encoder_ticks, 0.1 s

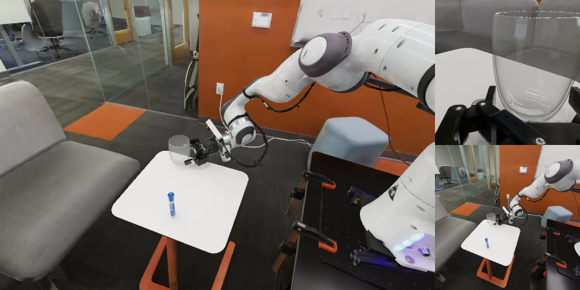R joints -48 83 24 -77 75 119 24, 682 -106 31, 66 74 -14, 74 -67 -1, 88. Camera 309 429 593, 29 -74 -61, -91 -41 6
1507,2993,2317,1172,2901,3402,2317,88

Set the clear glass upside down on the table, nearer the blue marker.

1509,3008,2322,1190,2901,3406,2318,88
